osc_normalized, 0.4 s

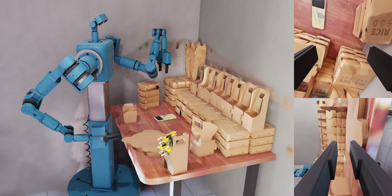R 161 -215 60, 96 27 -3, -2 -7 -100, 18. L 422 400 335, 0 0 -100, -66 75 0, 72. Camera 512 -1778 896, -9 93 -34, 99 10 0

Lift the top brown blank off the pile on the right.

[-0.013, -0.006, -0.044, 0.035, -0.012, -0.015, 0.54, 0.000, 0.000, 0.000, 0.000, 0.000, 0.000, -1.00]
